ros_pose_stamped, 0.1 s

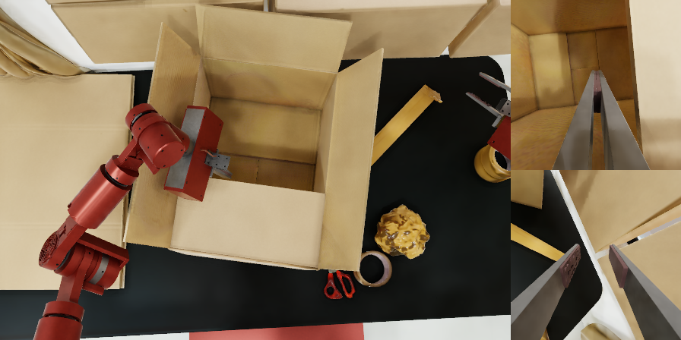R 643 -426 241, 73 43 -53, 68 -41 60, 39. L 485 115 204, -12 -37 -92, -96 27 2, 0. Camera 285 60 1221, 20 -1 -98, -4 -100 0
right_pose: {position: {x: 0.6433, y: -0.4265, z: 0.2408}, orientation: {x: 0.689, y: 0.539, z: 0.481, w: 0.061}}
right_gripper: {position: 0.0392}
left_pose: {position: {x: 0.4853, y: 0.1155, z: 0.2039}, orientation: {x: 0.592, y: -0.781, z: 0.112, w: 0.165}}
left_gripper: {position: 0.0000}

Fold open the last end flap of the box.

right_pose: {position: {x: 0.6434, y: -0.4264, z: 0.2409}, orientation: {x: 0.689, y: 0.539, z: 0.481, w: 0.061}}
right_gripper: {position: 0.0396}
left_pose: {position: {x: 0.4829, y: 0.1163, z: 0.2028}, orientation: {x: 0.586, y: -0.784, z: 0.109, w: 0.172}}
